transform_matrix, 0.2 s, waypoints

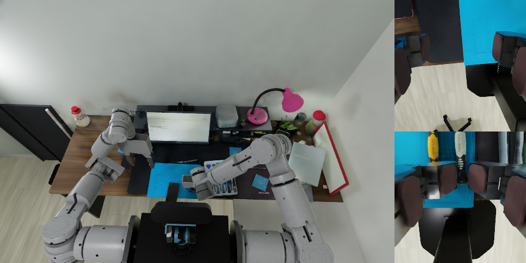R 369 -35 26, 18 0 -98, -5 -100 -1, 18. L 439 270 207, 0 0 -100, -13 -99 0, 98. Camera -104 -39 1334, 57 1 -82, 3 -100 1
right matrix: 0.982 -0.055 0.179 0.369 -0.056 -0.998 0.000 -0.035 0.179 -0.010 -0.984 0.026; gripper: 0.018
left matrix: 0.991 -0.132 -0.005 0.439 -0.132 -0.991 -0.001 0.270 -0.004 0.002 -1.000 0.207; gripper: 0.098

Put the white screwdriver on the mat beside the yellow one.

right matrix: 0.983 -0.054 0.175 0.367 -0.056 -0.998 0.003 -0.035 0.175 -0.012 -0.985 0.023
left matrix: 0.991 -0.130 -0.005 0.439 -0.130 -0.991 -0.001 0.270 -0.004 0.001 -1.000 0.207; gripper: 0.095
